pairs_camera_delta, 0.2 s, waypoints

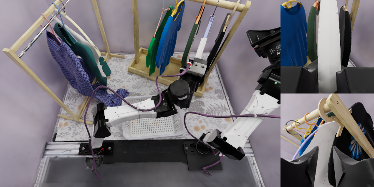R 414 -217 564, -1 -89 45, 77 28 57, 29. L 221 -118 637, 37 -88 29, 92 31 -24, 9. Camera 943, -2 -52 -86

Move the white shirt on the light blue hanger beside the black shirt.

R: rotation rx=-0.2 ry=+0.4 rz=+0.0 grip=+1 | L: position x=+27 y=-23 z=+30 rotation rx=+4.3 ry=+0.9 rz=+0.8 grip=-9
